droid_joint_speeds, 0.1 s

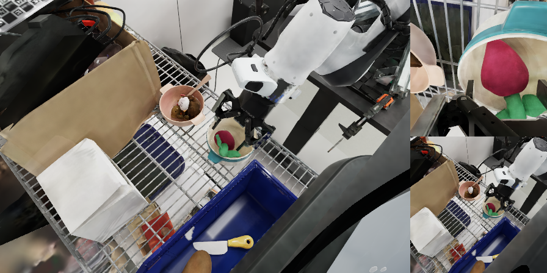R joints 8 47 -14 -118 -14 192 5, 670 -48 56, 46 -12 -88, -14 97 -21, 75. Camera 893 129 611, -30 -34 -89, -76 65 0

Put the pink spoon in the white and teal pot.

[-0.60, -0.28, 0.44, -0.07, 0.03, -0.54, -0.13, 0.16]
